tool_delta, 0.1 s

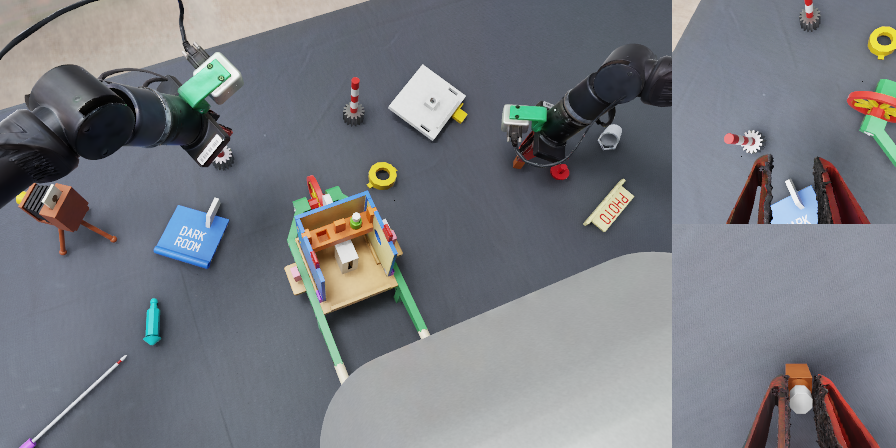R 346 739 469, -26 96 5, 22 1 98, 10. L -160 536 383, 30 80 52, 68 20 -70, 21. Camera 783, 0 91 41, 100 0 0

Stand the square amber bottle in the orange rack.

R507495479500500500490 L500500500500500500501
